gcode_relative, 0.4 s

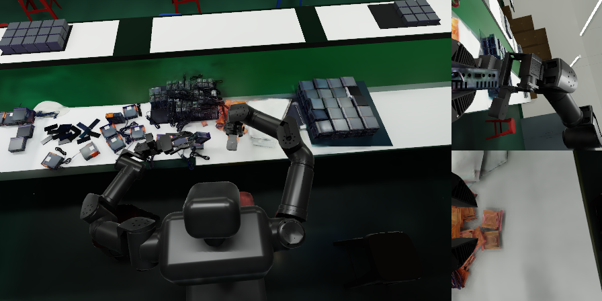R 587 -118 63, 28 -8 -96, 20 98 -3, 38. L 490 93 212, 16 -99 4, -96 -17 -21, 28. Camera -140 -38 1232, 48 -2 -88, -8 -100 -2

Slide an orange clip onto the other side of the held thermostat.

T1 G91 G1 X0.9 Y-2.3 Z-4.6 A0.8 B1.4 C-1.9 S38.4
T2 G91 G1 X-2.0 Y0.0 Z2.4 A1.3 B-2.1 C-1.4 S0.0
